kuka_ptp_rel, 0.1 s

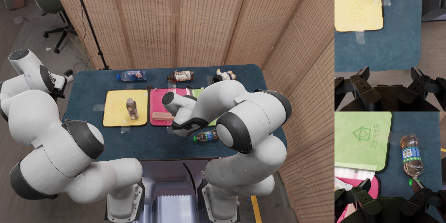R joints -11 3 41 -150 -39 135 99, 355 -117 101, 7 -44 -90, -99 -15 0, 85. L joints 11 -18 28 -134 10 117 79, 342 553 312, -1 1 -100, -100 1 1, 85. Camera -183 23 1161, 50 1 -86, 1 -100 0

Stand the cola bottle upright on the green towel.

R: PTP_REL {A1 0.00, A2 -0.39, A3 -0.04, A4 -0.81, A5 -0.94, A6 0.07, A7 0.50}
R: GRIP(84.9)
